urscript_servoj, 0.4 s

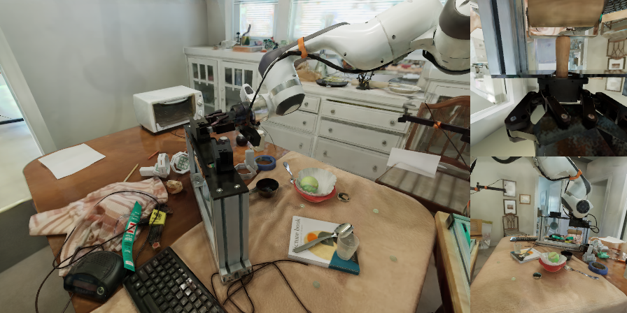R joints -41 53 42 -87 74 137 -129, 822 38 291, 61 78 -16, -79 62 3, 55. Camera 381 537 573, 46 -73 -51, -85 -53 -1
servoj([-0.7137, 0.9277, 0.7291, -1.5110, 1.2863, 2.3875, -2.2429])
rq_move(95)

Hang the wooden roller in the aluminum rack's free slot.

servoj([-0.7147, 0.9363, 0.7271, -1.5096, 1.2819, 2.3850, -2.2503])
rq_move(211)
